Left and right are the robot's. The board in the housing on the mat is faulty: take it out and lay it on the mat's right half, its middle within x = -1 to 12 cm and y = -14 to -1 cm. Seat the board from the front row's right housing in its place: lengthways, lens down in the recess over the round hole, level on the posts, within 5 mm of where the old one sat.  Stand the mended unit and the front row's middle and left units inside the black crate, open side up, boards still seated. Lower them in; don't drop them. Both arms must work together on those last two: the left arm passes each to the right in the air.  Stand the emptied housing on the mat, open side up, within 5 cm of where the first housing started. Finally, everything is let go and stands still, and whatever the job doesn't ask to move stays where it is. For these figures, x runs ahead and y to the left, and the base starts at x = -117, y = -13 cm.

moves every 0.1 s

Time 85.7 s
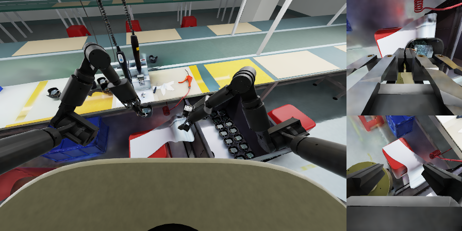C554 R505636337451586515529499596075e590608297 L448636356521598501597479508003e397593311 E500554

R473491485500493500500 L554503466500517500500
R483493491500496500500 L554503467500517500500
R493497496 L545502471500515500500
L537502476500512500500
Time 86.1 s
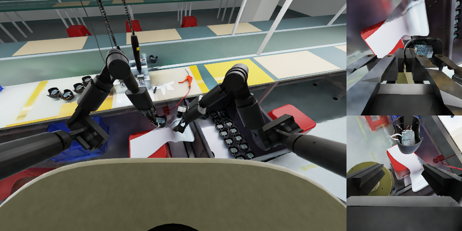C554 R499633334451586512524500597075e585606299 L467637344520598497597479487003e408595310 E500554

L526501484500508500500e507493503
L516501490500505500500e498491505
L506501496
hold
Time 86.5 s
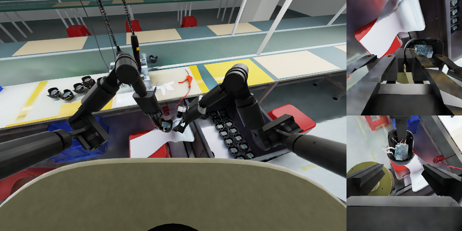C554 R499633334451586512524500597075e585606299 L476638338520598495595479477003e411593311 E500554

hold
hold
R497504500
R493508500500502500500
R488514499500504500500
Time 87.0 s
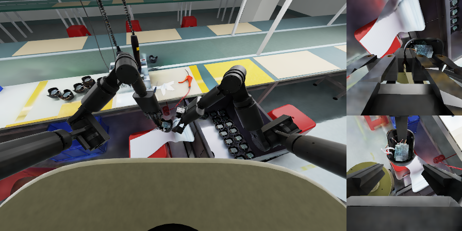C554 R497636334451586513525499597075e584607298 L476638338520598495595479477003e411593311 E500554

R484518499500504500500
R482516501
R481512503500502500500
R481508504
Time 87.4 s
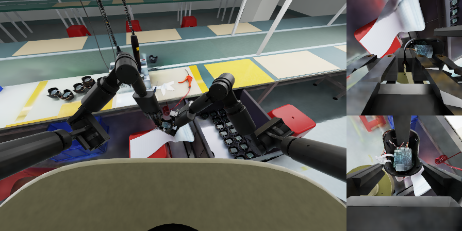C554 R490642335452586515529499596075e579609295 L476638338520598495595479477003e411593311 E500554

R480506505
R484505504
R488503503
R494501502500500500495
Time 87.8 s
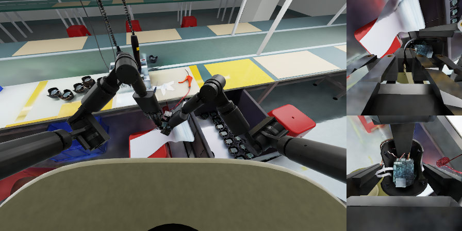C554 R484644336452586515530500596075e575608295 L476638338520598495595479477003e411593311 E500554

R499500500500500500495e503498503
R500500500500500500495e504498503
R500500501501500500495
R500501500500500500495
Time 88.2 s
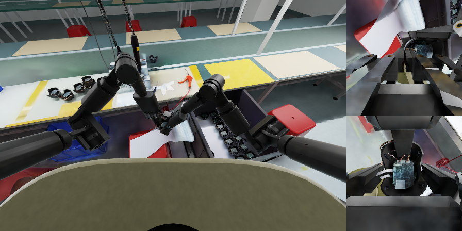C554 R483644337452586516529499596070e575607296 L476638338520598495595479477003e411593311 E500554

R500501500500500500495
R500500500500500500495
R500500500500500500507
hold
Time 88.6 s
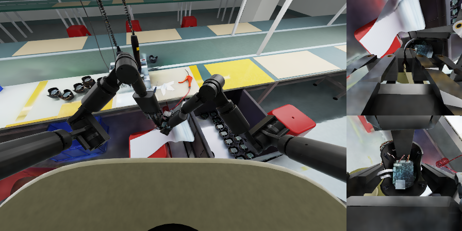C554 R483644337452586516529499596069e575607296 L476638338520598495595479477003e411593311 E500554

hold
hold
L500500500500500500514
L500500500500500500513
L500500500500500500510
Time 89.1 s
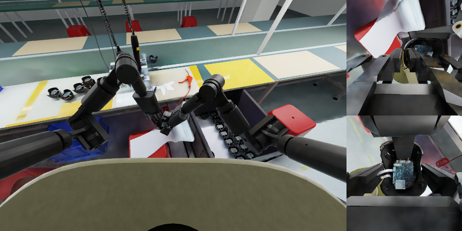C554 R483644336452586515529499596069e575607296 L476638338520598495595479477014e411592311 E500554

hold
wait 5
L499494501
L498487501
L489481506500496500500
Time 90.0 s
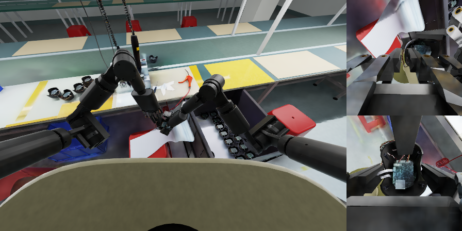C554 R483644336452586515529499596069e576607296 L474634339520598495595479479014e409591312 E500554

L481478511500492500500e481483510
R506501502500501500500 L467489522500484500500e469490507
R512501505500503500500e513500503 L454500531500477500500
R524503510500506500500e521504502 L448504535500474500500
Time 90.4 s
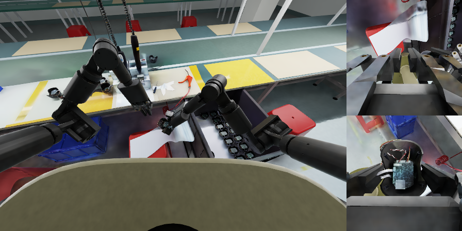C554 R486645337452587516531500595069e578607296 L462630348521598500598479501014e400587314 E500554

R535504514500509500500 L447504537500473500500
R547505518500512500500 L446504537500473500500
R556506521500513500500 L446504536500473500500
R559507523500515499500 L446504536500472500500
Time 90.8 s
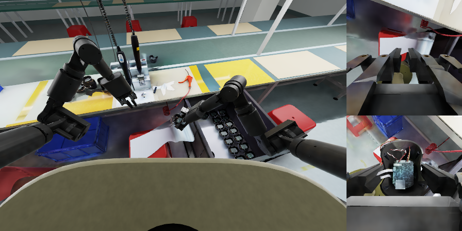C554 R508646346456586525549499587069e593612294 L436632366519598509586479546014e387588312 E500554

R560506523500515499500 L446504537500472501500
R560506523500514500500 L446504537500473501500
R560507523500515500500 L447503537500473500500
R560507523500515500500 L447503536500472500500e494491502
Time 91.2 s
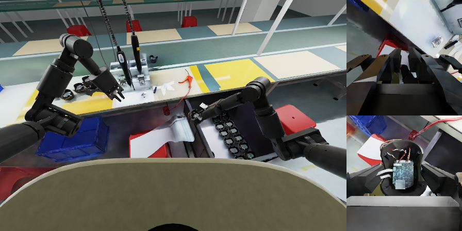C554 R534649356463586534568499574069e608614290 L413634382513598515560480578014e380584313 E500554

R560506523500515500500 L446503536501472500500e498488504
R560506523500515500500 L447505537500469500500
R559506522500514500500 L448506538500467500500
R559508522500515500500 L450509539503468500508
